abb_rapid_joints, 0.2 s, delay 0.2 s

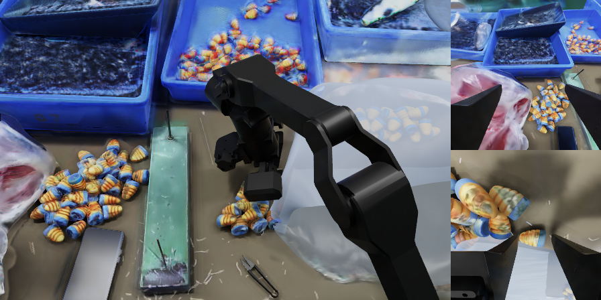R joints 29 145 125 -81 16 -53, 409 -137 16, -3 -33 -94, 99 -11 0, 46. L joints -1 70 74 -44 1 1, 352 301 291, 77 -2 -64, -4 -100 -1, 86. Camera -7 -40 632, 61 0 -79, -1 -100 0
T_ROB_R: MoveAbsJ [29.1,145.0,125.2,-81.3,15.6,-53.0], vmax, fine, tool0;
T_ROB_R: g_MoveTo 45.9;
T_ROB_L: MoveAbsJ [-1.2,69.7,73.6,-43.9,0.5,1.3], vmax, fine, tool0;
T_ROB_L: g_MoveTo 86.0;

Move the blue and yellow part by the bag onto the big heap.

T_ROB_R: MoveAbsJ [29.1,144.8,124.6,-81.0,15.6,-53.0], vmax, fine, tool0;
T_ROB_R: g_MoveTo 30.6;
